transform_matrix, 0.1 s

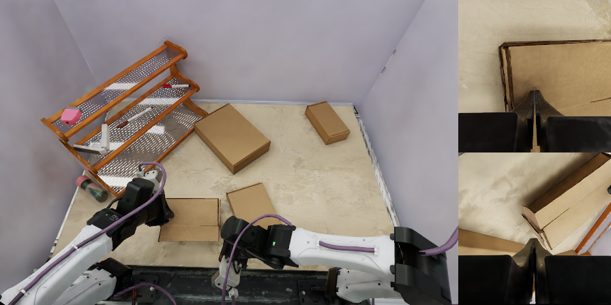R 138 10 81, 16 54 -83, 23 79 56, 0. L 208 190 67, 56 -28 -78, 1 -94 35, 0. Camera -89 -3 856, 56 1 -83, 3 -100 0
right matrix: -0.959 0.233 0.162 0.138 0.284 0.793 0.539 0.010 -0.002 0.563 -0.827 0.081; gripper: 0.000
left matrix: 0.826 0.012 0.564 0.208 0.207 -0.937 -0.283 0.190 0.525 0.350 -0.776 0.067; gripper: 0.000

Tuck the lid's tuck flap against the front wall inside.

right matrix: -0.932 0.286 0.221 0.136 0.362 0.759 0.542 0.030 -0.013 0.585 -0.811 0.095
left matrix: 0.843 0.015 0.537 0.203 0.194 -0.941 -0.278 0.191 0.501 0.338 -0.797 0.062
